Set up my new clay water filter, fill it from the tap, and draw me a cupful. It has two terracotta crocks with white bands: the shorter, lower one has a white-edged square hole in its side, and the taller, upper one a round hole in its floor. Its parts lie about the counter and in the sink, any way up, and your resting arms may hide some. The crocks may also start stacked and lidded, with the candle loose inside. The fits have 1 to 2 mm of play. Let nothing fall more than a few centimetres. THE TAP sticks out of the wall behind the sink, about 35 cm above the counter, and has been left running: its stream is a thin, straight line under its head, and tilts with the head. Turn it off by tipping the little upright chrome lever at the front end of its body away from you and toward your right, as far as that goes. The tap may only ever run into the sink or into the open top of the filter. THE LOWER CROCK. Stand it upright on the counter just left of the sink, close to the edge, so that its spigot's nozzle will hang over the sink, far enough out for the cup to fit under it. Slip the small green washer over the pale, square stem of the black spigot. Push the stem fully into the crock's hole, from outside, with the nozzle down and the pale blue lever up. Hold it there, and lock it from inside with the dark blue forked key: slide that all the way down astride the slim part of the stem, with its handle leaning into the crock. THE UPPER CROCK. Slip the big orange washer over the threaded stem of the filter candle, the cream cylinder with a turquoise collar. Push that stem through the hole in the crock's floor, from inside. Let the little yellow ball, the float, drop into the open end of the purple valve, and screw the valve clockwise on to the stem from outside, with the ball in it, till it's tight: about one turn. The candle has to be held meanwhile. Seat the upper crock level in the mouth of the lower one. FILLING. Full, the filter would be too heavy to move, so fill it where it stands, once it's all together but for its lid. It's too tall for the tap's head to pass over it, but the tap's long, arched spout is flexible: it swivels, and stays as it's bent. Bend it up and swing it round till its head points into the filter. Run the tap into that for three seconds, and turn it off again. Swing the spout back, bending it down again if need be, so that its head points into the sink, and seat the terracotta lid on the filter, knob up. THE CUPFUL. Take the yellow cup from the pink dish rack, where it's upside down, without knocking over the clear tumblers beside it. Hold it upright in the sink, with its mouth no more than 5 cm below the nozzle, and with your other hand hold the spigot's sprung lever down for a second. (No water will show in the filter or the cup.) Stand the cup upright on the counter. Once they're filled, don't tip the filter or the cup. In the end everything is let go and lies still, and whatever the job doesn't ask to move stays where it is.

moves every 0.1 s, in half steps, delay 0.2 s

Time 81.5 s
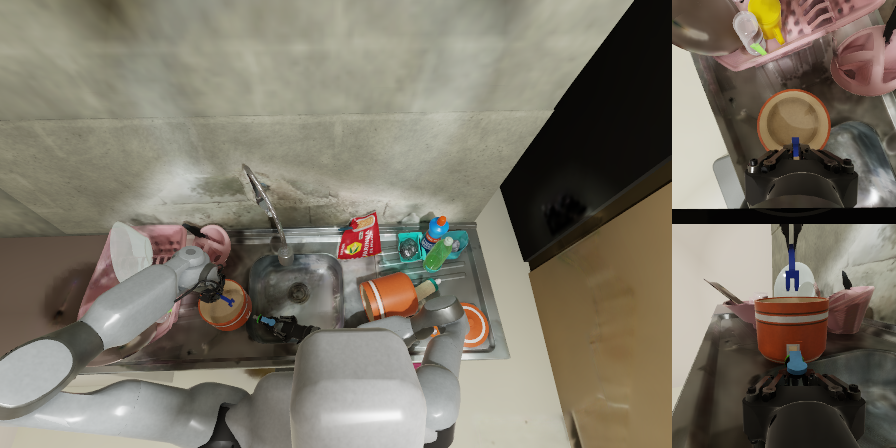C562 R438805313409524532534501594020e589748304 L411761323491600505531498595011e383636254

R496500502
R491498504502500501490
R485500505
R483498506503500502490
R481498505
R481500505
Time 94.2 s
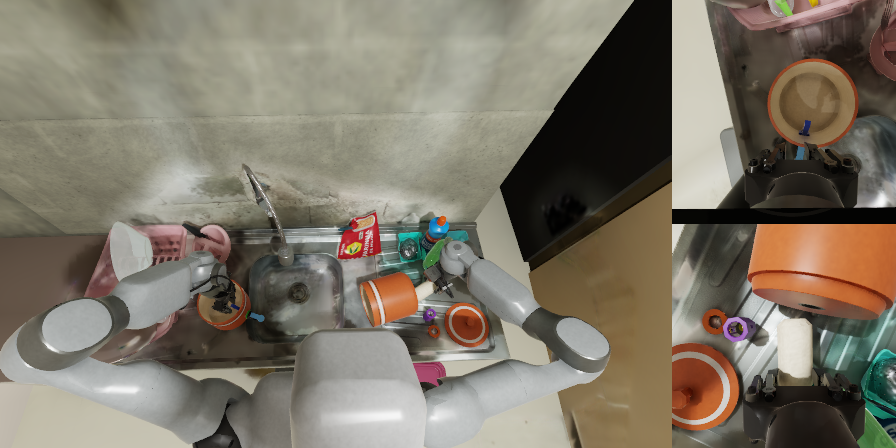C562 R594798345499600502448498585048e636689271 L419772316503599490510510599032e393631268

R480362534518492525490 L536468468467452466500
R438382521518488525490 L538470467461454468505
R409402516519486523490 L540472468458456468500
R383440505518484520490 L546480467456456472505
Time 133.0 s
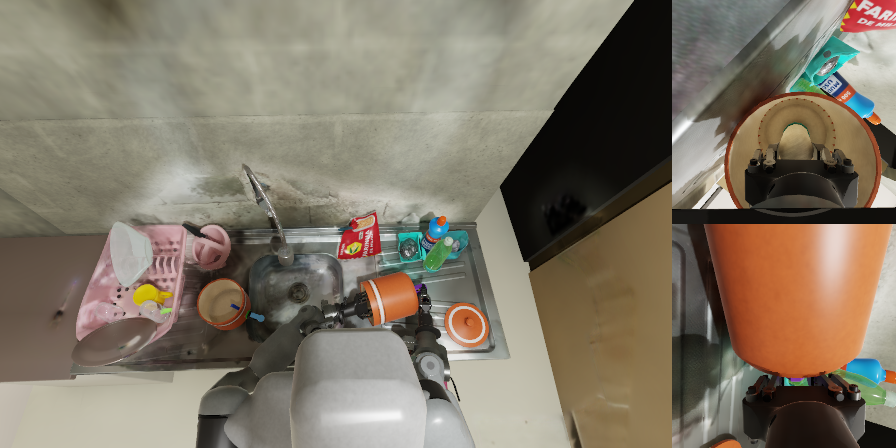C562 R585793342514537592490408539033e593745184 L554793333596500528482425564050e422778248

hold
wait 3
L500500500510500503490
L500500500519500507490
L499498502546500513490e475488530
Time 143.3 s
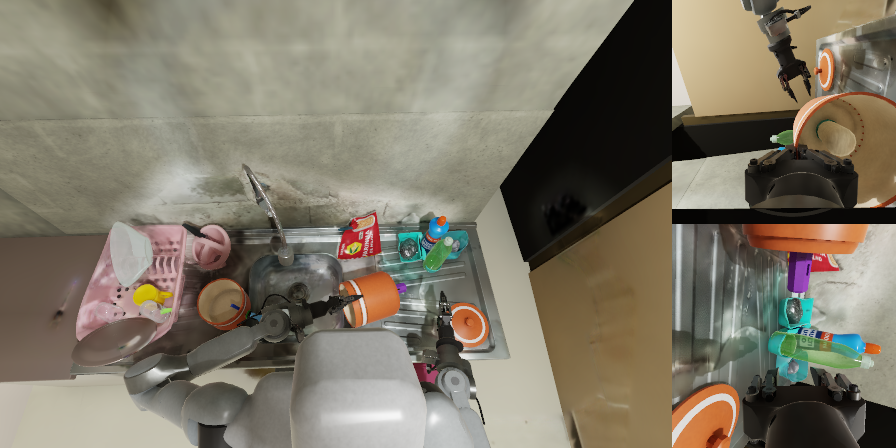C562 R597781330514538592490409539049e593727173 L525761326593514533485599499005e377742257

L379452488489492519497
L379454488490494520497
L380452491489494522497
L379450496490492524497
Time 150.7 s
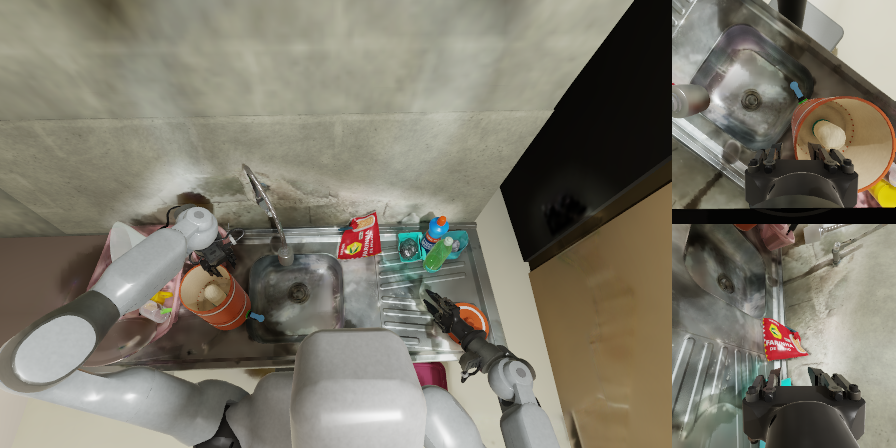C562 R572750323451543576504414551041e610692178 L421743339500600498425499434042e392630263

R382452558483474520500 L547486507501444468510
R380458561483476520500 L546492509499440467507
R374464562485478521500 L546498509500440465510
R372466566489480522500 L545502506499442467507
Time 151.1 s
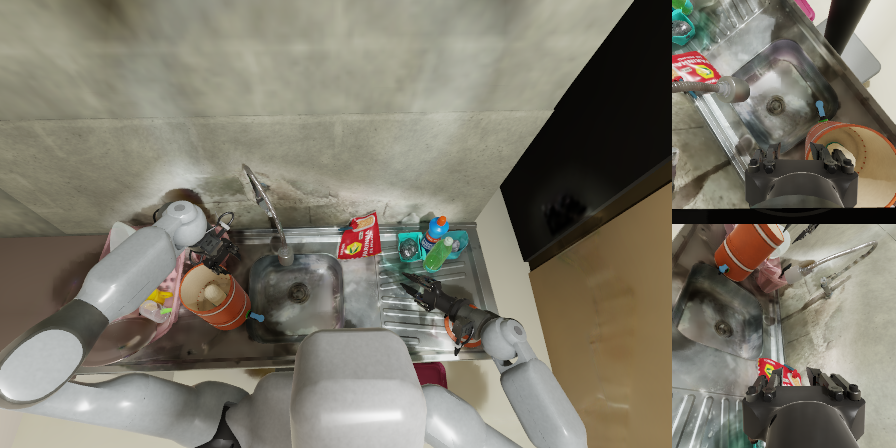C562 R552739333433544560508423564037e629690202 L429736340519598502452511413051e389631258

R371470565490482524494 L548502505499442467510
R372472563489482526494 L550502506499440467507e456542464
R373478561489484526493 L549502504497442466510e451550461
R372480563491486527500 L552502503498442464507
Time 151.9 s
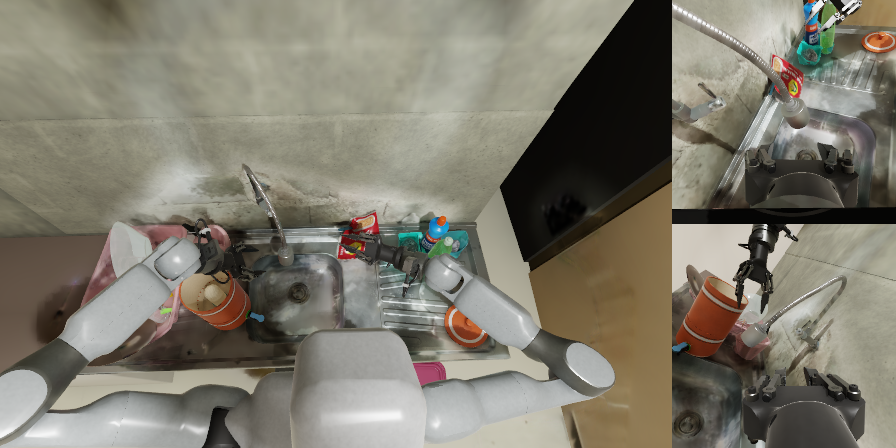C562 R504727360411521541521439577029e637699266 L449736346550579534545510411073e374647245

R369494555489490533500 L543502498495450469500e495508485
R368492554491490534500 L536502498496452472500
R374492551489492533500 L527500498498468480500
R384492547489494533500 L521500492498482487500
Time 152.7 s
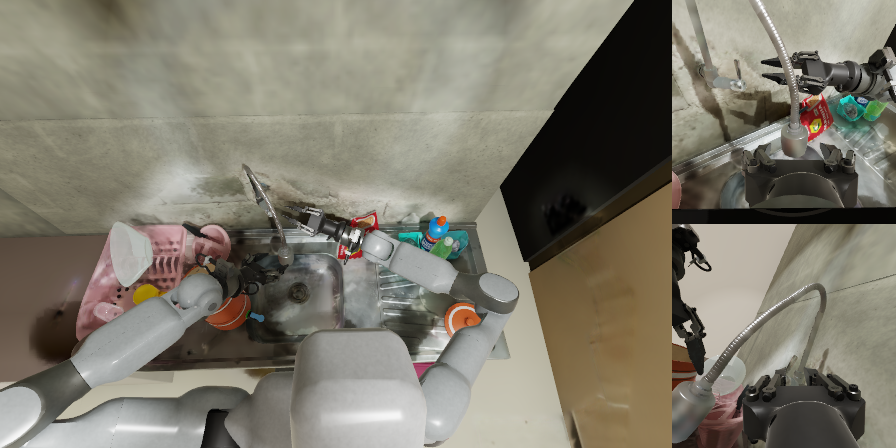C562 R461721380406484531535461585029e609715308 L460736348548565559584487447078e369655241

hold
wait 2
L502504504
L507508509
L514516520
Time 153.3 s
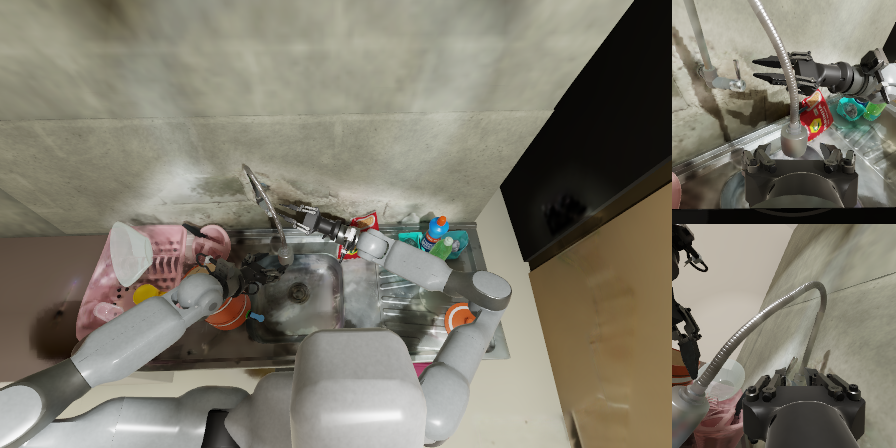C562 R459721381407482531535462585029e606717310 L460736348548565559584487447078e370653242

L519524527
L520530528
L521530531502500501500
L514522523
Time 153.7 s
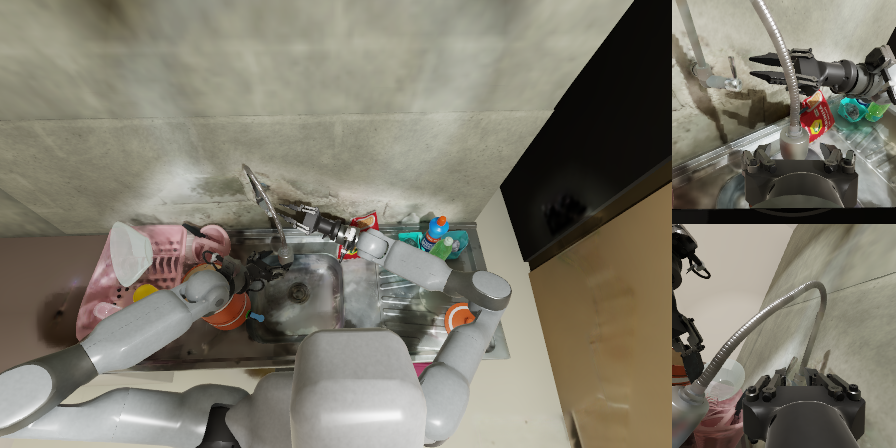C562 R459721381407482531535462585029e606717310 L463740352548565559584487447078e371652250

L511514513
L505504508502500501460
L501500505502500501460
L499498502500500500469
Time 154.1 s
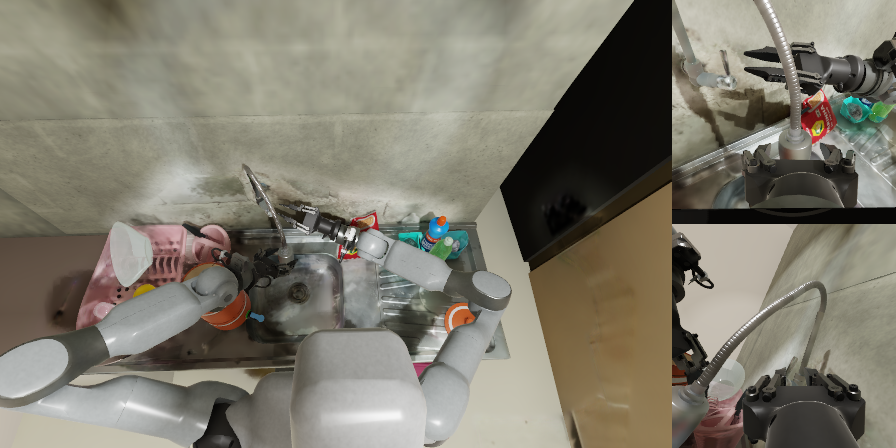C562 R459721381407482531535462585029e606717310 L466744355548565560584487447073e374650258

L499498502500500500488
L499498502500500500489
L500498500502500501489
hold
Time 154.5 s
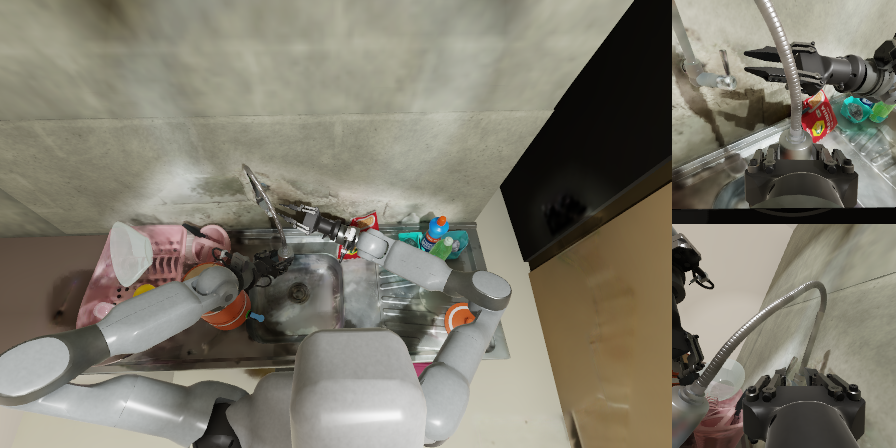C562 R459721381407482531535462585029e606717310 L466744356548565560584487447048e374650258

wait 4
L496492495500504500490
L490484489498506499490
L478466478498510499490
L466454471498514499490
L453444470499518497490
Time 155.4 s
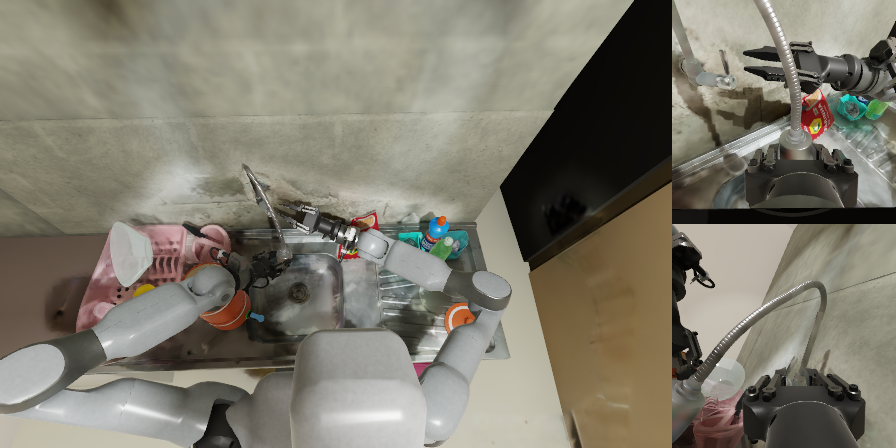C562 R459721381407482531535462585029e606717310 L465743353550566557582486444049e372652254

L444440473499518497490
L432442481500518496490
L421446488502518497490e520466440
L411454496501516498490e532446458
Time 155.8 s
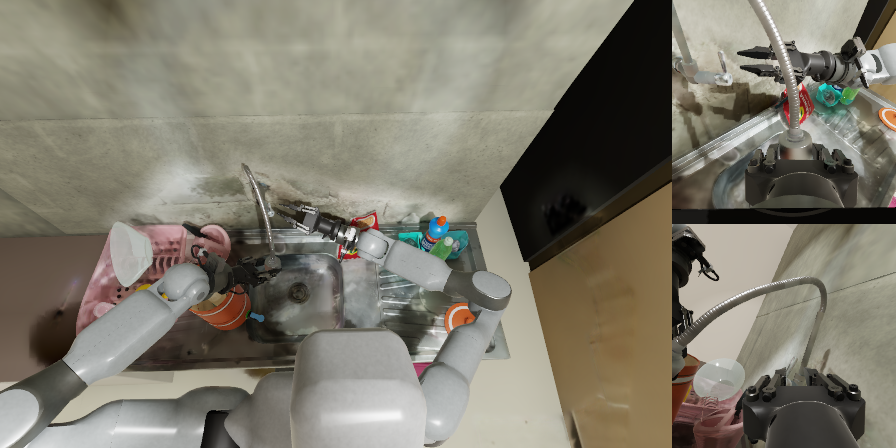C562 R459721381407482531535462585029e606717310 L457736342559568543571481433049e368656238

L404460501502514501490
L401468506500516500490
L400474508500516500490e508486507
L399482514499516502490e504490521
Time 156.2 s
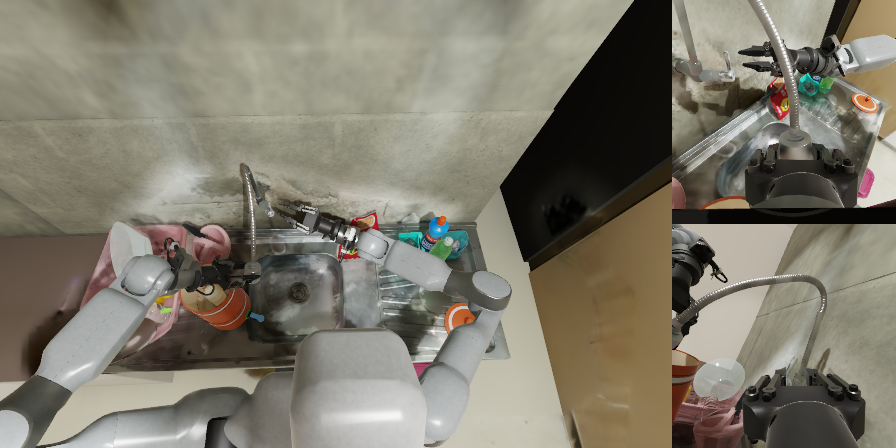C562 R459721381407482531535462585029e606717310 L444729335567568530559476423049e371651231

L399490514498516503490
L406494516496514502490
L414498516496514502490
L435502512496510502490
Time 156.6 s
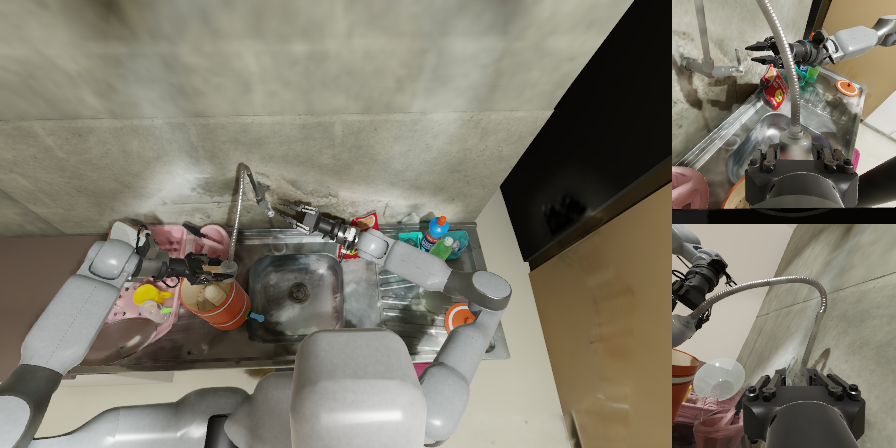C562 R459721381407482531535462585029e606717310 L426726335571568518546474415049e371651235

L453506509496504502490
L475508504
L486508501
L489508498
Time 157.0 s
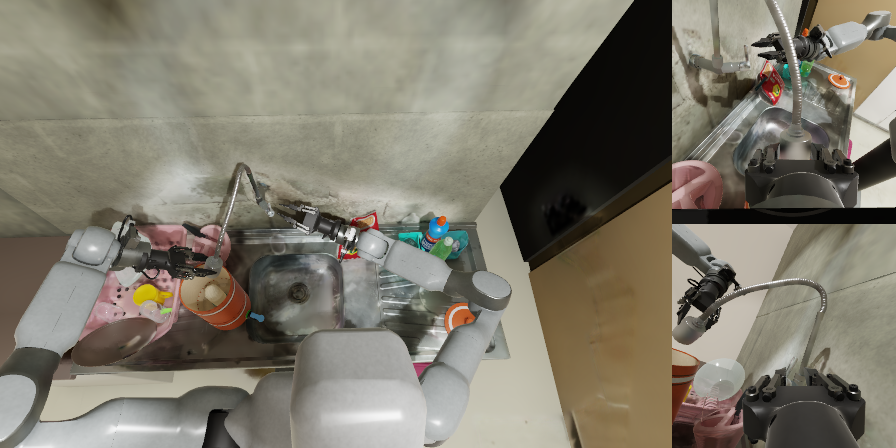C562 R459721381407482531535462585029e606717310 L417725337572568512540473413049e371651241

L489508498
L491508499
L491508499
L491508499
L491508499
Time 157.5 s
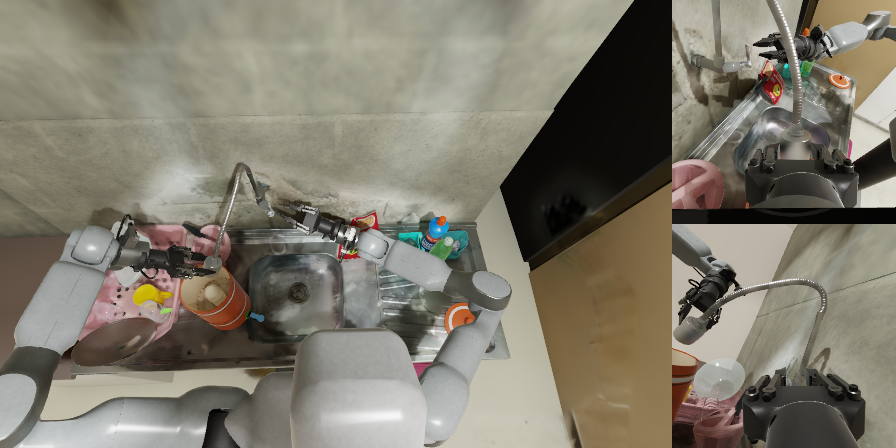C562 R459721381407482531535462585029e606717310 L416725337572568512540473413049e371651241

L492508498
L492508498
L492508498
R495500501 L492508498
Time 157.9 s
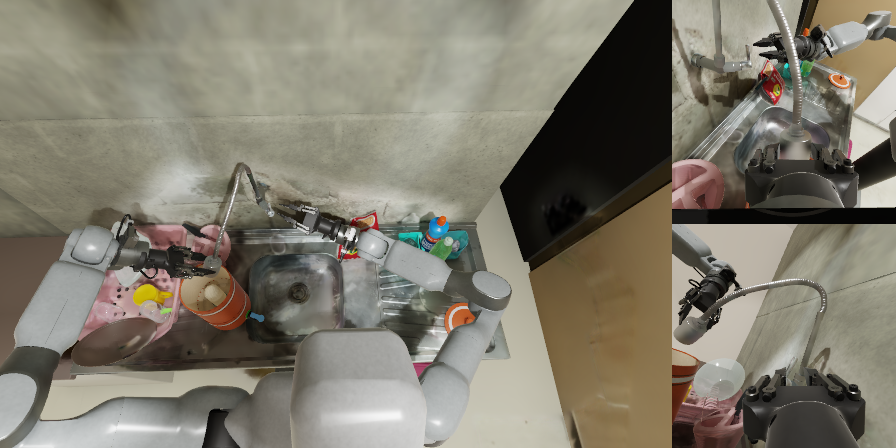C562 R459721381407482531535462585029e606717310 L416725337572568512540473413049e371652241

R490500501 L492508498
R475496504 L492508498
R461496507 L492508498
R450492505 L492508498
R446492505 L492508498
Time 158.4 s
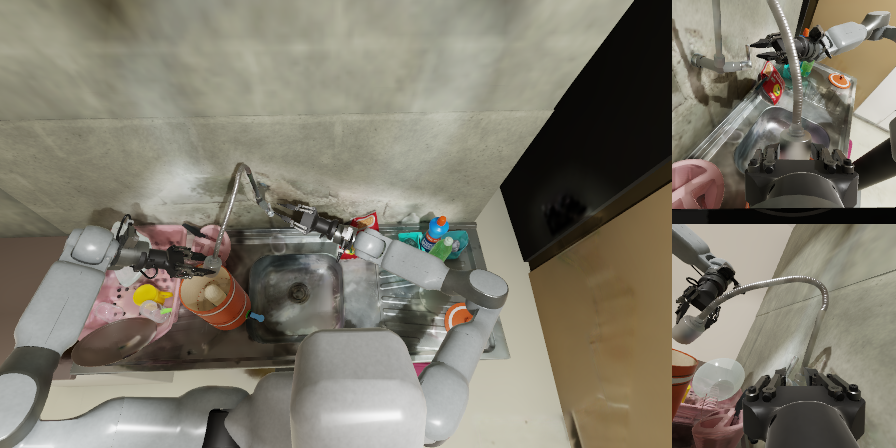C562 R455721382407483531536462586029e604717312 L416725337572568512540473413049e371652241

R454496491 L492508498
R467502478 L492508498
R476508474 L492508498
R477512472 L492508498
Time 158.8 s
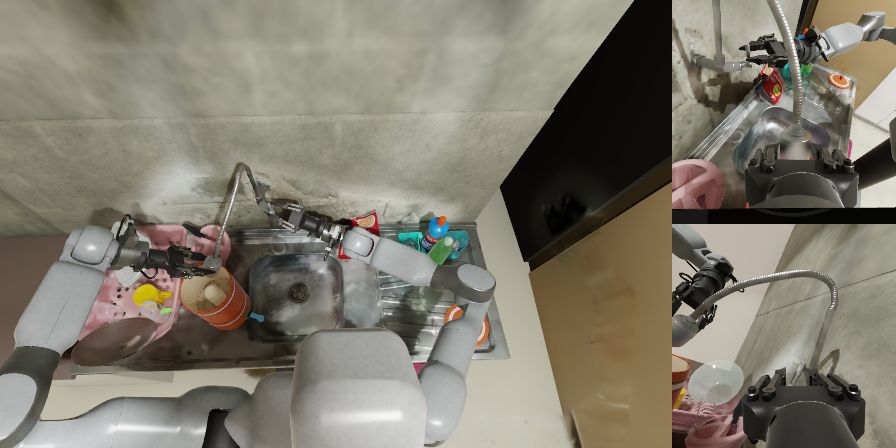C562 R447720383407482532536462585029e598718316 L416725337572568512540473413049e371652241

R481512477 L492508498
R485510482 L492508498
R491508488 L492508498
R495506492 L492508498
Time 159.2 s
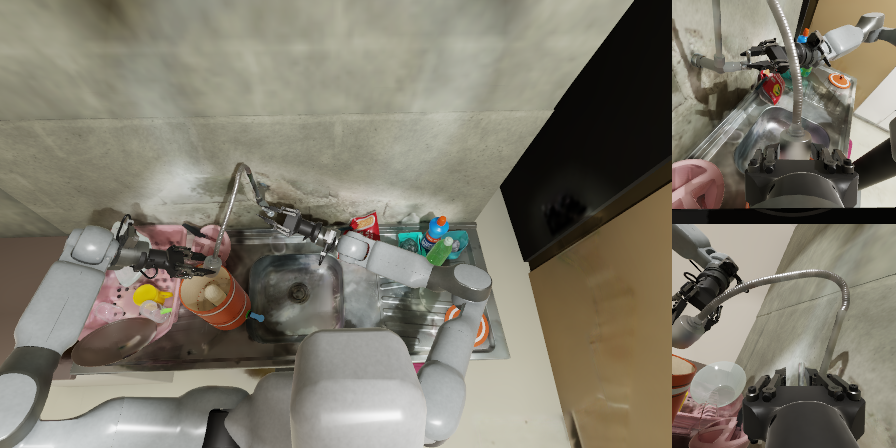C562 R444721380407482532536462585029e596719316 L416725337572568512540473413049e371652241

R498506496 L492508498
R498504496 L492508498
R498504496 L492508498
R498504496 L492508498
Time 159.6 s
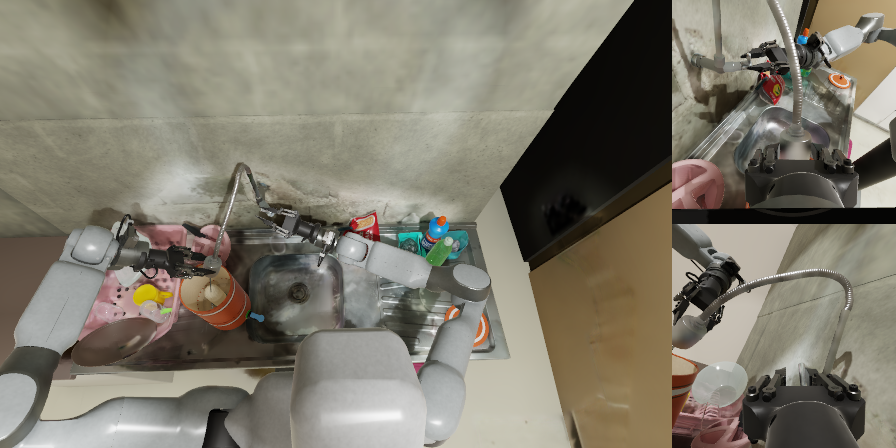C562 R443721379407482531536462585029e596719316 L416725337572568512540473413049e371652241

R499504497 L492508498
R499504497 L492508498
L492508498
L492508498
L492508498
L492508498
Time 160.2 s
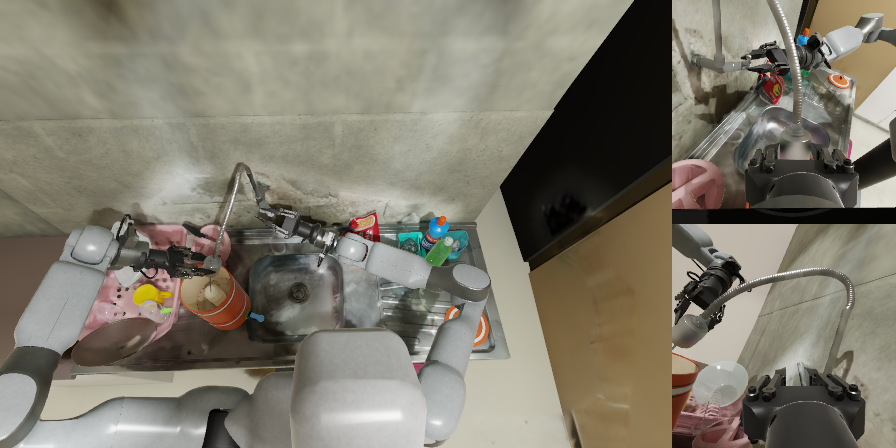C562 R443722379407482531536462585029e596719317 L416725337572568512540473413049e371652241

L492508498
L492508498
L492508498
L492508498
L492508498
L492508498
L492508498
L492508498
L492508498
L492508498
L492508498
L494508499
L494508499
L492508498
L492508498
L492508498
L494508499
L494508499
R502496504 L492508498
R506494510 L492508498
R512488523 L494508499
R520480537 L494508499
R526476546 L492508498
R531474546 L492508498
R530482539 L494508499
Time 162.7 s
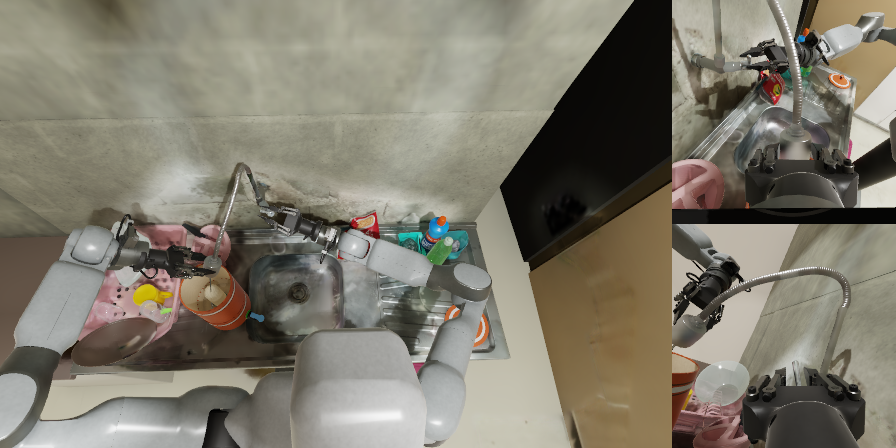C562 R444721381406483530534462586029e596718317 L416725337572568512540473413049e371652241

R535484539 L494508499
R533488538501506503500 L492508498
R531490537501506503500 L492508498
R524492533500506500500 L494508499
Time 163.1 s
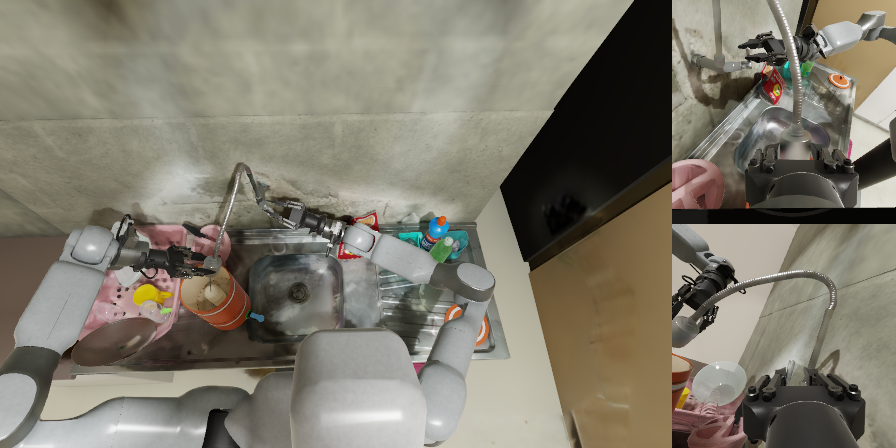C562 R448719384406483529533462586029e597717316 L416725337572568512540473413049e371652241

R521494531500506500500 L494508499
R520494533500508500500 L492508498
R518494532500508500500 L492508498
R518494532500508500500 L494508499
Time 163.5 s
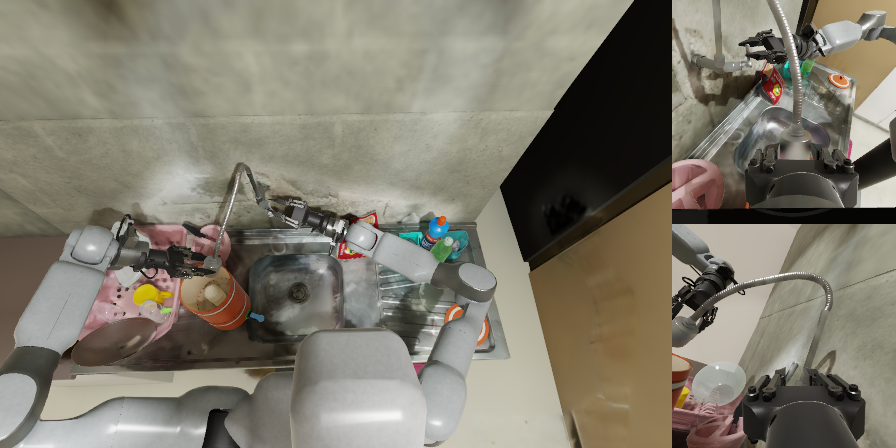C562 R449719385406482528532462587029e598717316 L416725337572568512540473413049e371652241

R518494532500508500500 L494508499
R518494532500508500500 L492508498
R518494532500508500500 L492508498
R518494532500508500500 L494508499
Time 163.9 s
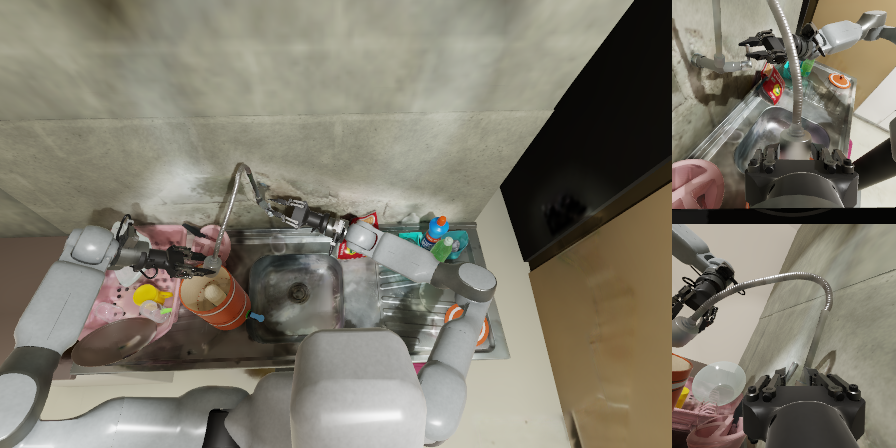C562 R449719385406482528532462587029e598717316 L416725337572568512540473413049e371651241

R518494532500508500500 L494508499
R516494528500508500500 L502508497499498502490
R512496523500508500500 L512508496501494503490
R504498509500506500500 L541508494502488501490
R498502496 L563504491503484499490
R527506490 L583500494505482499490
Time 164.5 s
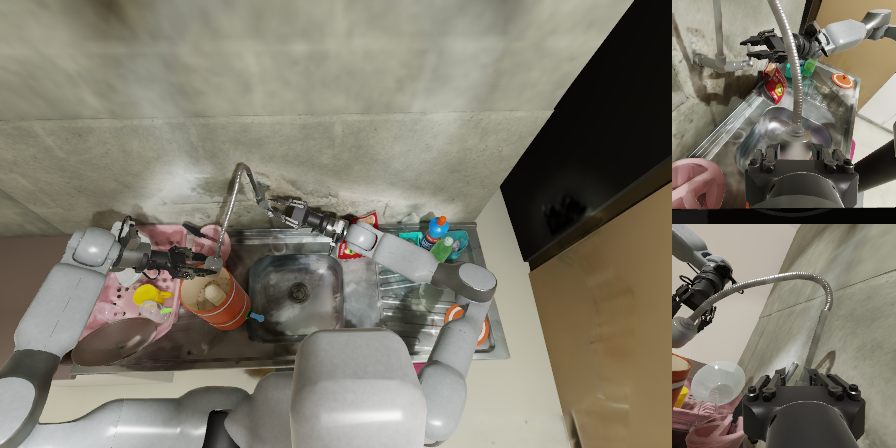C562 R449719385406482529533462586029e599717315 L417726337571569515544474414049e371651239

R557510483 L596494499508482498490
R593514485493504496500 L601492507509482496490
R607518477489508491500 L602490512510482494490
R624518472486514485500 L597492521512480496490
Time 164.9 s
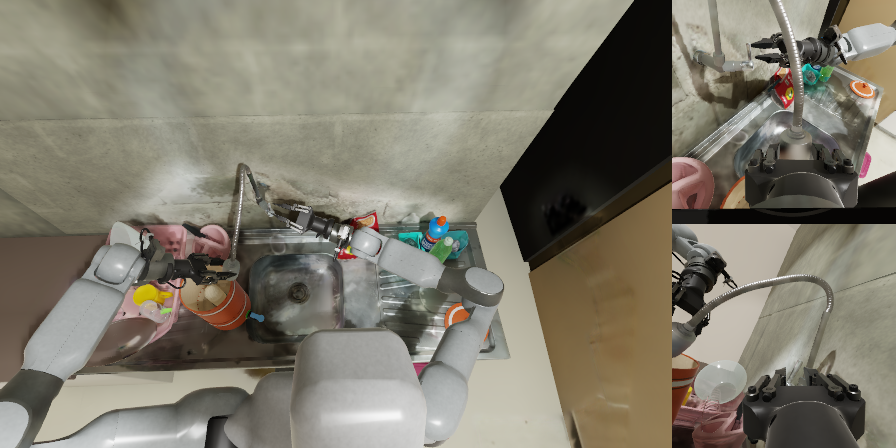C562 R455721381406483529534463586029e605716311 L431729337566570527557477421049e371651232

R633518465482516483500 L596496527514482497490e509482512
R637514461482518483500 L590504533513482498490e510476534
R637516461481518482500 L585512537510482499490
R638516459481518484506 L576520536508482498490
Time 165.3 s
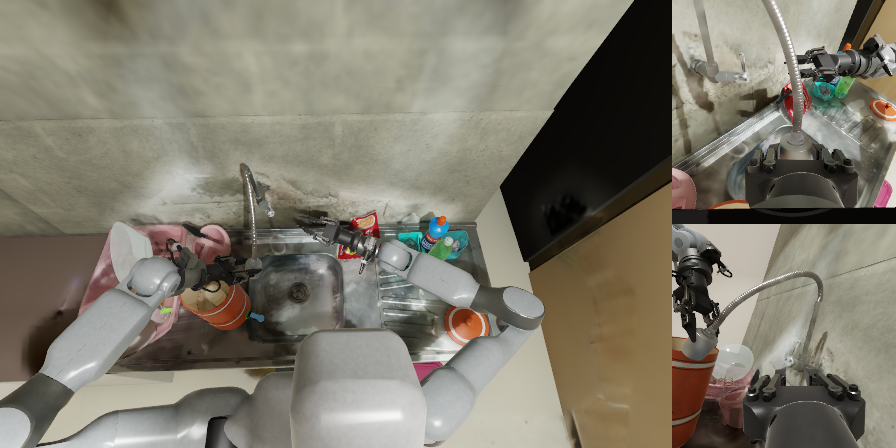C562 R477727372407497537536469588029e623710294 L447732342560568542570481431049e372650233

R638514459483520485506 L566526534508484498490
R637520458483522485507 L548522521505490499490
R637516458483524485500 L534516509
R638520456484524488505 L523508497
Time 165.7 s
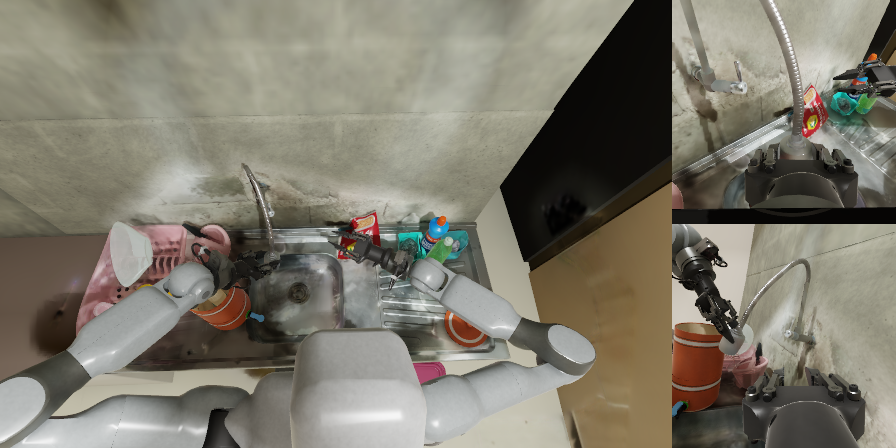C562 R502732361412514546542477588034e636701268 L458736351553565554579486440048e372649243

R636520455485524491500 L514506492
R637528454485526491505 L511504490
R635528453485528494500 L511504490
R635534450485528494505 L511504490
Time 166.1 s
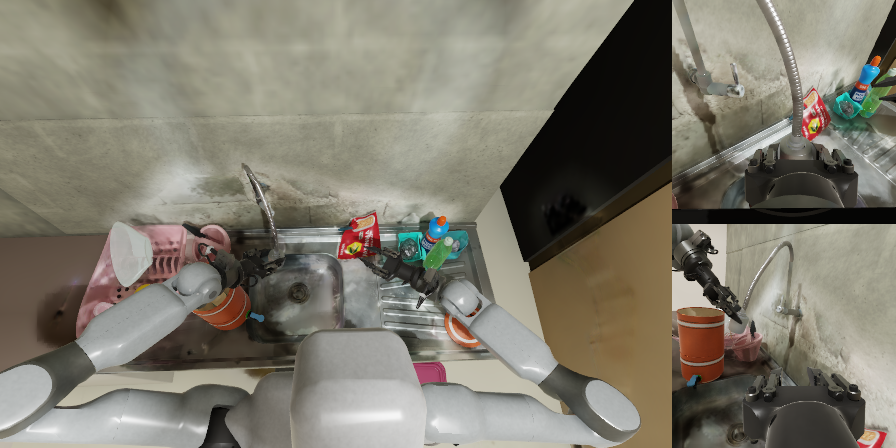C562 R526737350420527554552484584040e640693239 L461737352552565556580487441048e373648247

R633538449487528495500 L511504490
R631542448490530497500 L511504490
R631546448491530499500 L509504489
R628554446491530499505 L509504489
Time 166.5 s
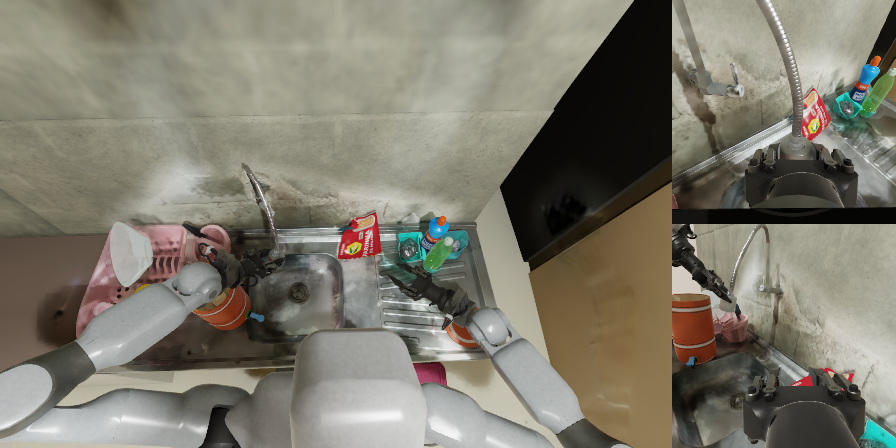C562 R550744339431535563564490576045e634685212 L461737352552565556580487441048e373648248

R630560447491530499505 L509504489
R626566445495530501506 L509504489
R627568448496532502500 L509504489
R623576450496532502505 L509504489
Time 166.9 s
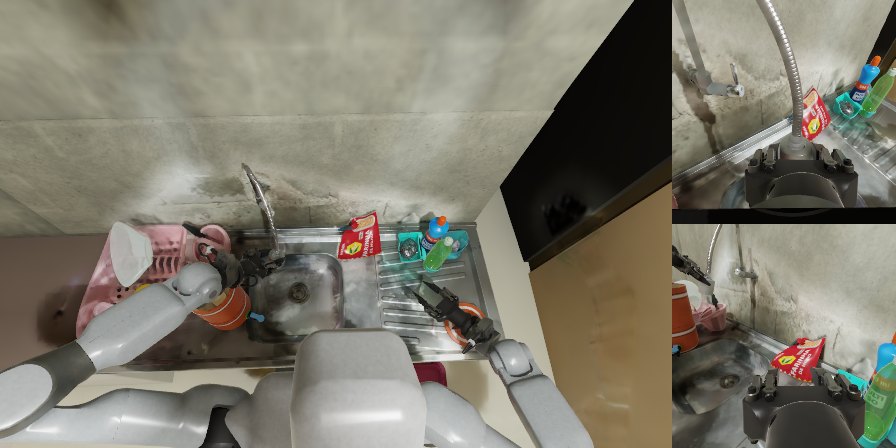C562 R572754328443538573577494564050e624678195 L461737352552565556580487441048e373648248

R619578452496530502500 L509504489
R614584456498530503500 L509504489
R614586461501530503500 L509504489
R609590462501528503500e490570473 L509504489
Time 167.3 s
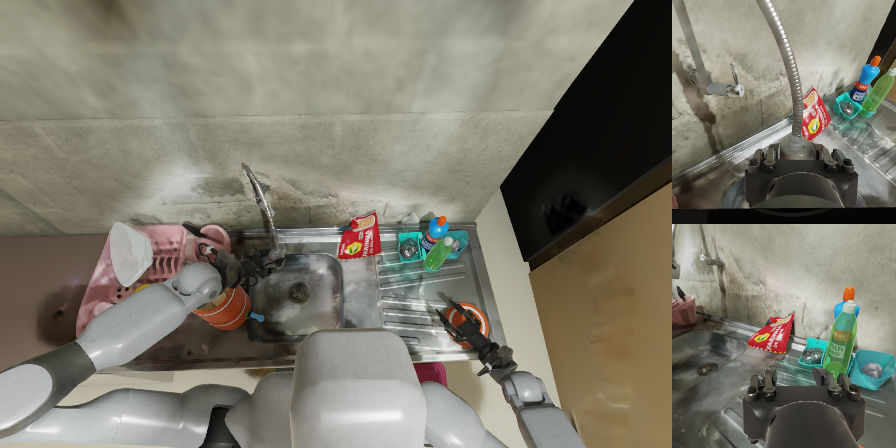C562 R593769318457537582588497548055e619678189 L461737352552565556580487441048e373648248

R607592466502528504500e486590468 L509504489
R600586476504528505500 L509504489
R592584478504524505500 L509504489
R565560488503516502500e477584477 L509504489
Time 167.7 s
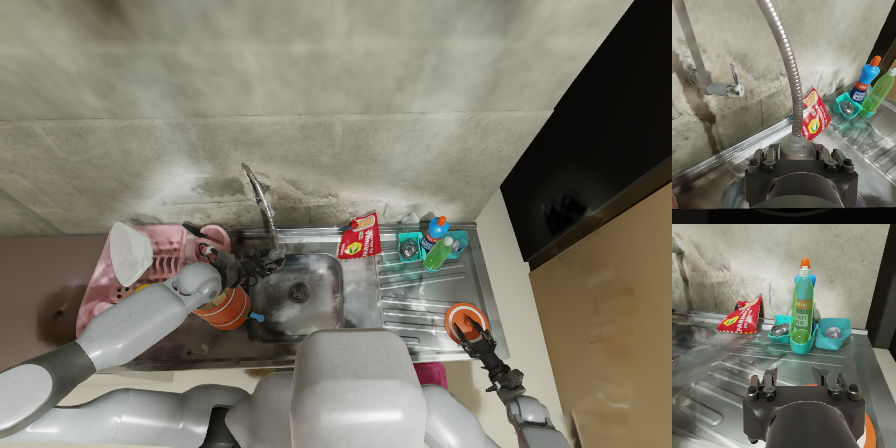C562 R613787309472536589595499531055e617689185 L461737352552565556580487441048e373648248

R545542494502512501500e465578470 L509504489
R532510505504510500500 L509504489
R519502504 L509504489
R511498504 L509504489
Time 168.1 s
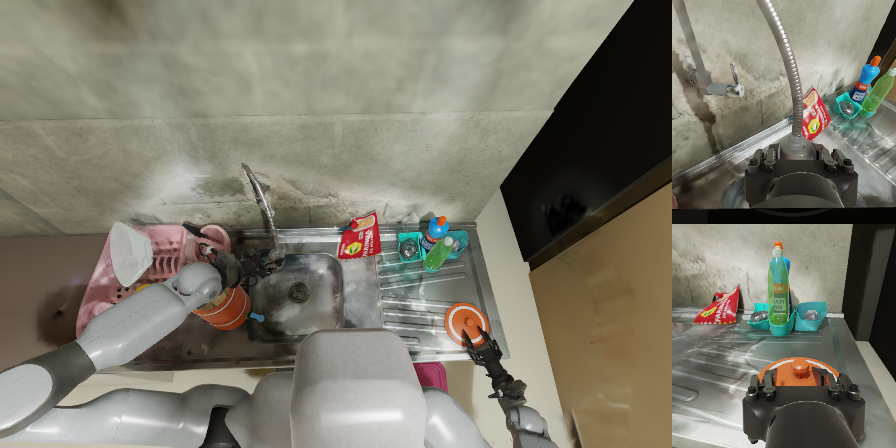C562 R623798306479534592598501522055e614702182 L461737352552565556580487441048e373648248

R511498502 L509504489
R511498502 L509504489
R510498503 L509504489
R508498502 L509504489
R506498501 L509504489
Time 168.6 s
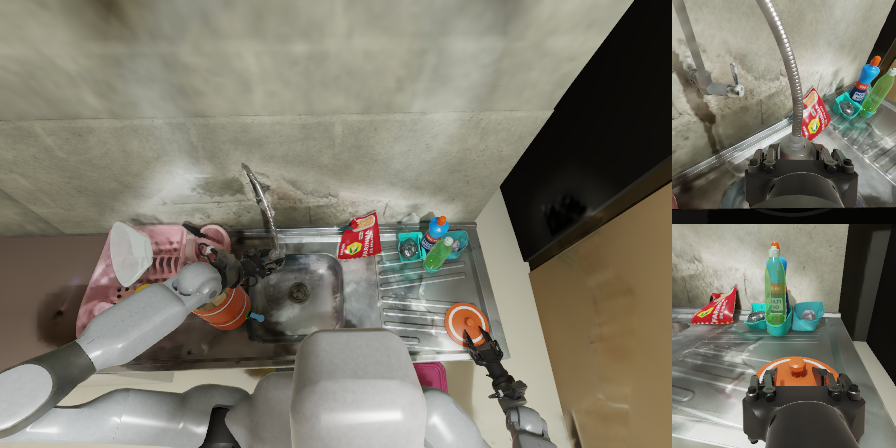C562 R624798306480534592598501521055e613704181 L461737352552565556580487441048e373648248

R504500500 L509504489
L509504489
L509504489
L509504489
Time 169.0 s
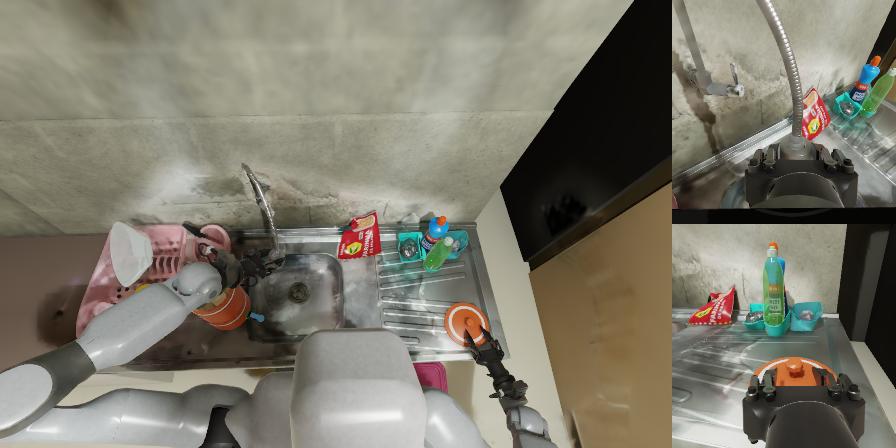C562 R625798307481534592598501520055e613704181 L461737352552565556580487441048e373648248

R499502506 L509504489498500499527
R497504510 L509504489498500499527
R492508521e489536496 L507502492498500499521
R487512530502498501500e488548497 L498498503500498500506
R493504535 L490490497
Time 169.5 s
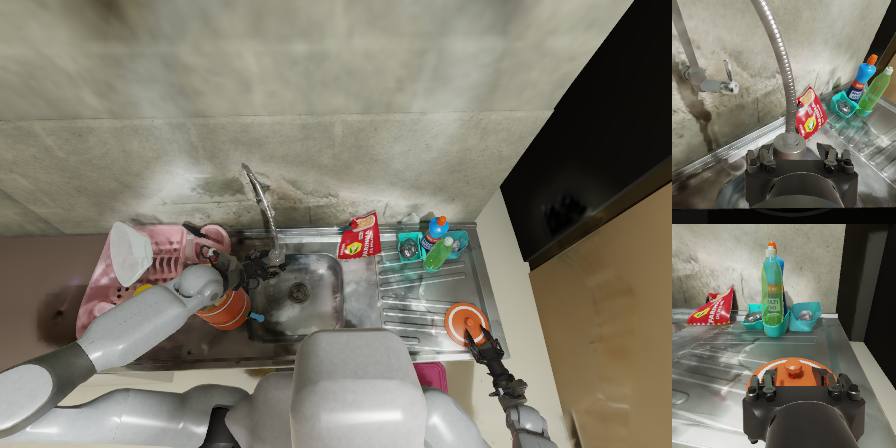C562 R624799308481535592598501520055e614705182 L462738350553565555579486441071e373648247

R493508531 L486484489
R494508522 L475466476
R494504515e494520499 L465454465
R497504505500500500462e488518493 L471458474
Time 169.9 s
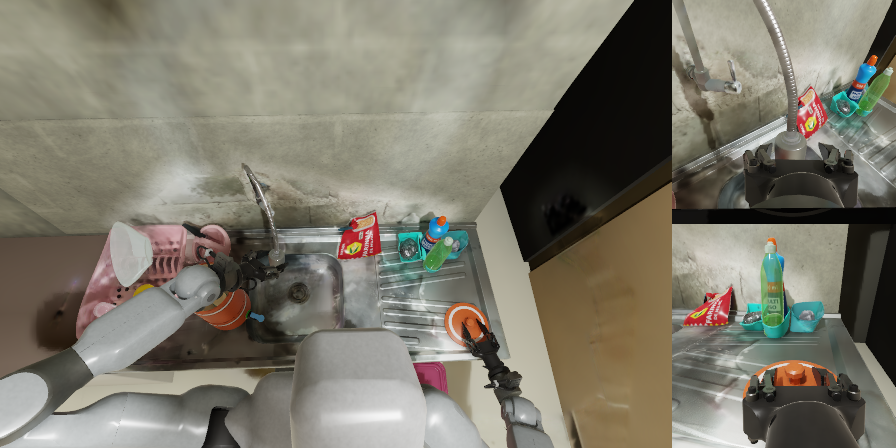C562 R623800314481533592598501520055e613712182 L460736349552566554580485441074e373648243

R501498503502502501462 L481470482
R500500500500500500473 L490486489
R498500499500500500489 L497494498e510486492
R498500499500500500489 Le509486501
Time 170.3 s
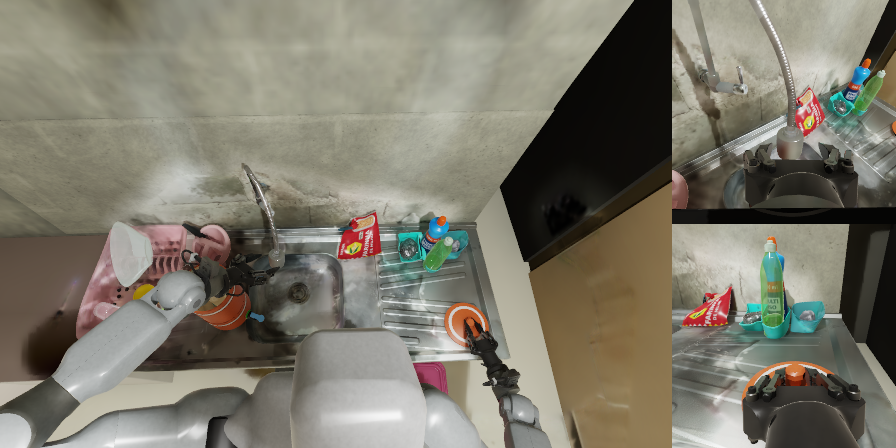C562 R623801315481533592598501520030e612714182 L455729343553565555580485441074e372649231

R498500499500500500488
hold
hold
hold
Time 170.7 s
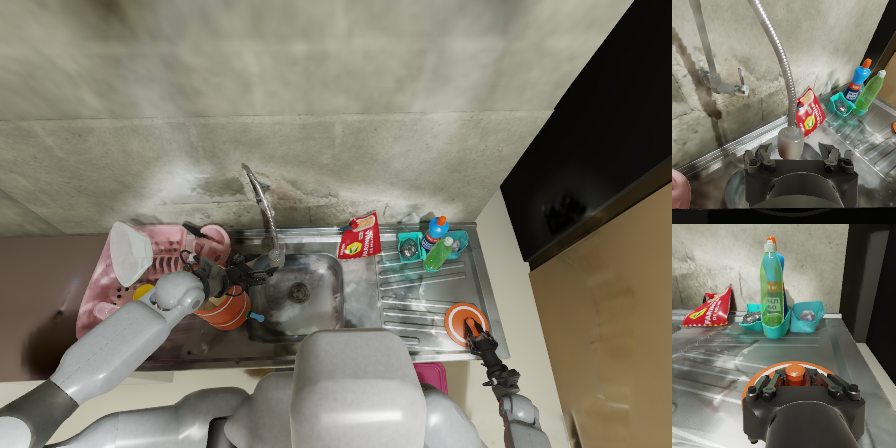C562 R623801315481533592598501520030e611714182 L455729343552565555580486441074e374648230

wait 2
R500496500 L483504501498504503500
R500490500 L467506501499506506500
R502476501 L425508504496512514500
R502462501 L397508504493518519500e525466494
R502454501 L367508512494518522500e528458503
R502452501 L359512509493518524500
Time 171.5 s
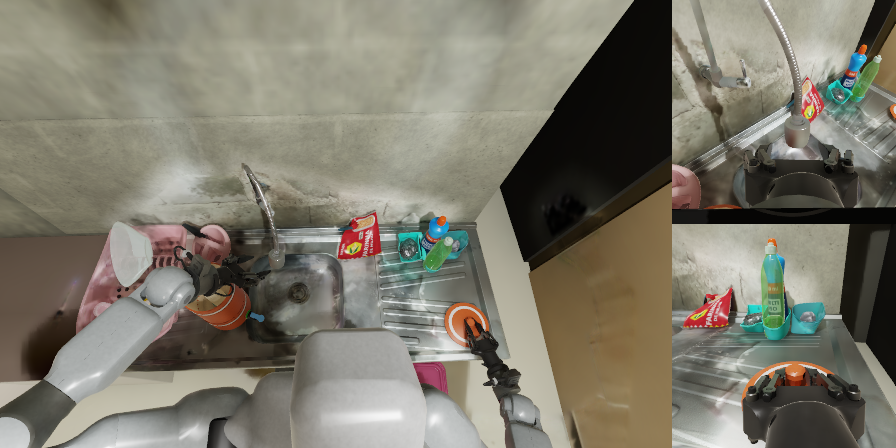C562 R622798315481533592598501520030e611712181 L446731342553570548575489435074e375646229

R500452500 L355512505492518525506
R497454501500498500490 L358508504492520525506
R462446501498488499490 L357508501491522523506
R430436500496478500490e491458488 L357510498491522523500
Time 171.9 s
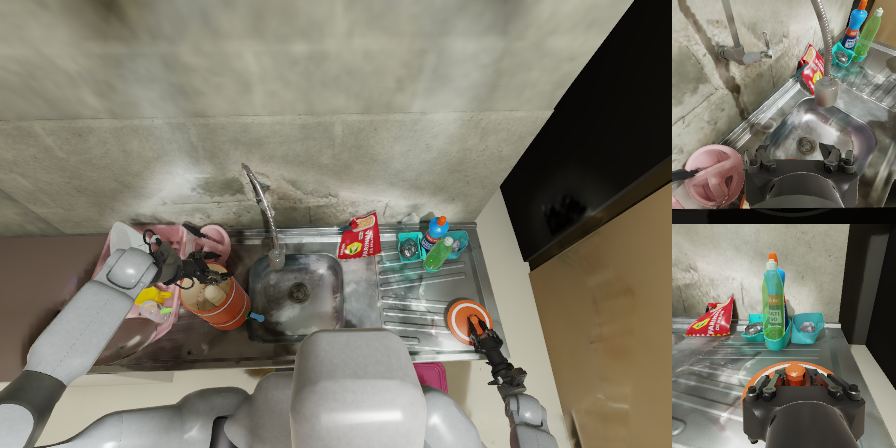C562 R622790315481533592598502520030e610706179 L420734342547581536564497423078e378640232

R398432502494470499490e493452491 L356514500492520525500e490510536
R391430503494468499490 L359516498492522525500e488516539
R380430503494466499490 L368528498492522521500
R379432504494466499490 L371542498491522523500
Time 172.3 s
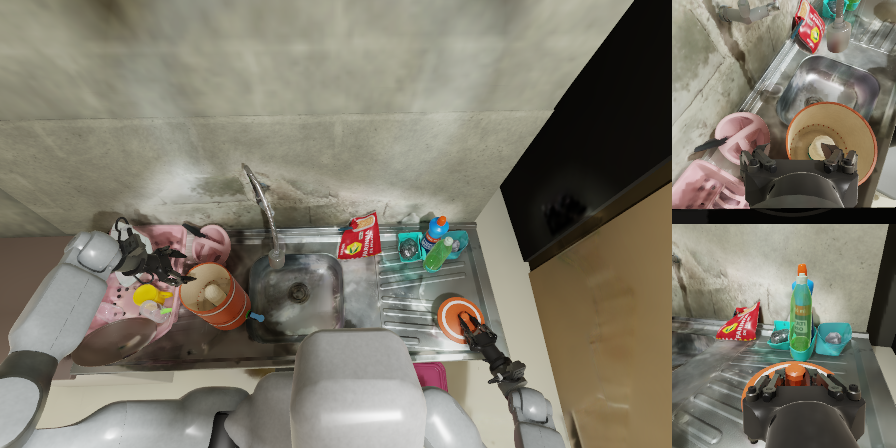C562 R607778315466537586594503535030e609699177 L392737340537590522550501413082e378640240

R378434506493466500490 L381564492491522523506
R378436506493464500490 L389576492493522524506
R375438507494464499490 L395584489492522521506
R374438509496464500490 L399586489492524521500
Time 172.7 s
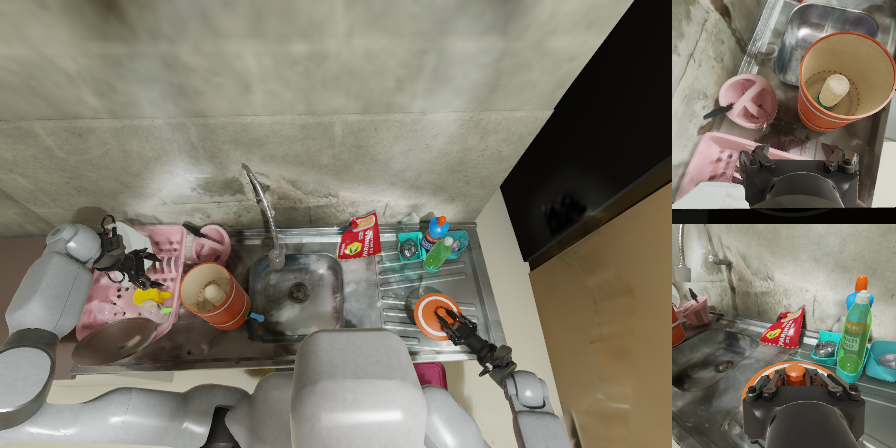C562 R583766315448542574583506556030e612690180 L367748338524596511533502406085e376644250

R369440508497464501490e544512547 L401590490494522522500
R370442511497464501490e555522561 L405592488492522521500
R367440512498462503490 L419594487493520519500
R366444511500462504490 L431592491495518516500e486550536
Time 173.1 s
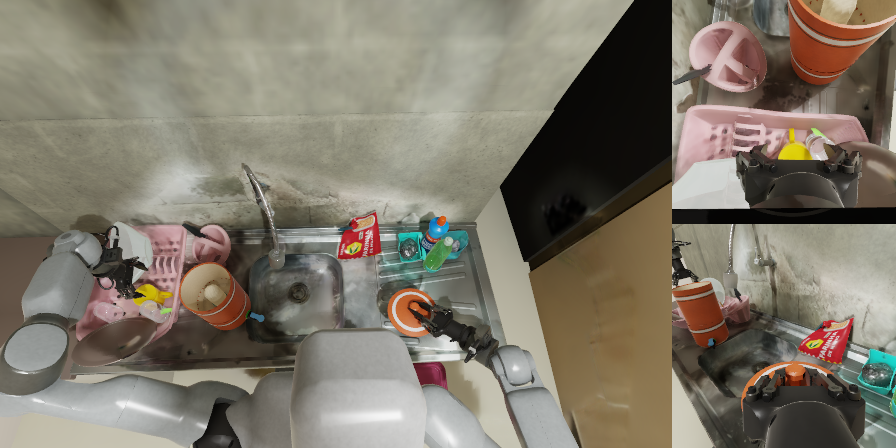C562 R559755316432546557568509573030e620689188 L347766335510599503516501401089e373651259

R363448507501464503490 L457568493497512510500e487542522
R362450504501464503490 L473544498499506506500
R360450500502464504490 L488516504
R361454499504466505490 L495504501
